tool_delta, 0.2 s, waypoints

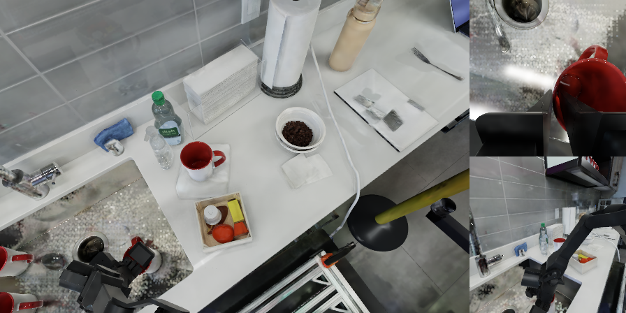R -309 822 27, -16 96 23, 63 -8 78, 7. Camera 750, 0 90 44, 100 0 0

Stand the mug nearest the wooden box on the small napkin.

R500500500500500500493
